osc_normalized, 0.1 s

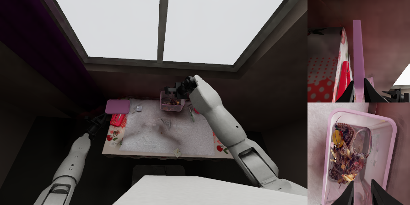R 588 -82 173, 22 26 -94, 96 9 25, 20. L 498 406 33, 87 -50 1, -1 -1 100, 11. Base. Head 0 62. Camera 160 60 878, 46 0 -89, 1 -100 1

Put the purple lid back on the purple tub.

[0.000, 0.000, 0.000, 0.000, 0.000, 0.000, 0.53, 0.005, 0.008, 0.078, 0.004, 0.005, 0.004, 1.00, 0.000, 0.000, 0.000, 0.000, 0.000]
